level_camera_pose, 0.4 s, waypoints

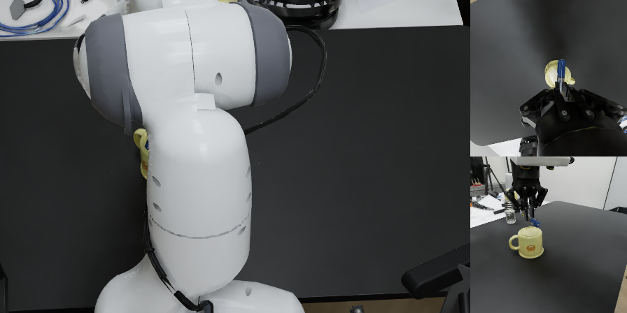R -142 1098 937, 0 100 -1, -96 1 28, 17. Camera 1241, 0 79 61, 100 0 0
R465775484500600499404501528017

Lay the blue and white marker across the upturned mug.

R464776484500600500404500529000
